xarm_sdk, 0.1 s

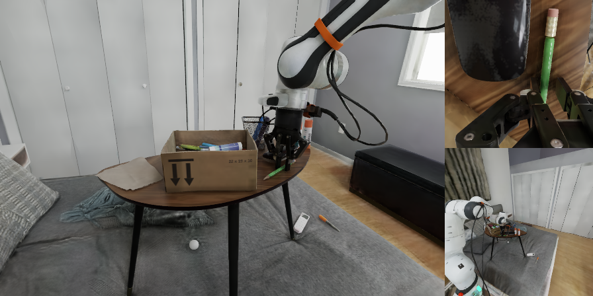R 552 91 13, -4 11 -99, -94 -33 0, 26. Camera 44 593 300, 82 -48 -32, -51 -86 -1
arm.set_servo_cartesian([551.5, 91.1, 13.4, 179.9, 6.6, -70.6])
arm.set_gripper_position(247)

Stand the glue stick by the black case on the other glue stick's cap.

arm.set_servo_cartesian([549.1, 89.0, 14.5, 179.7, 6.5, -70.9])
arm.set_gripper_position(238)
